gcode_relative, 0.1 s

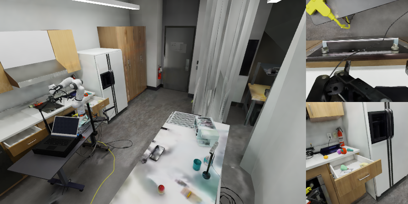R 401 7 371, -4 -1 -100, 27 96 -2, 87. Camera -1600 1720 1543, 19 -86 -48, -98 -21 0

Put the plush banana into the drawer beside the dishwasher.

G91 G1 X-1.4 Y-9.1 Z-1.2 A0.0 B0.0 C-0.2 S87.5
